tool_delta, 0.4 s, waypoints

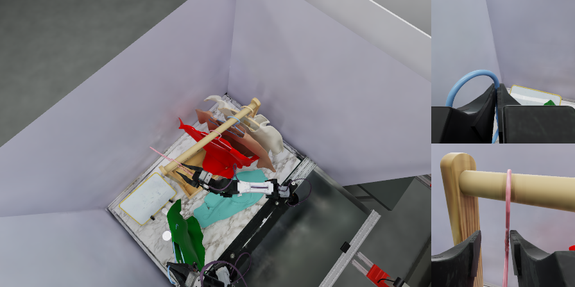R -158 966 152, -82 -41 41, 46 -3 89, 37. L -165 847 -212, -89 -18 41, 40 10 91, 5. Camera 1478, 0 96 27, 100 0 0

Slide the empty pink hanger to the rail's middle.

R488511504497494499501 L515481488504505500495
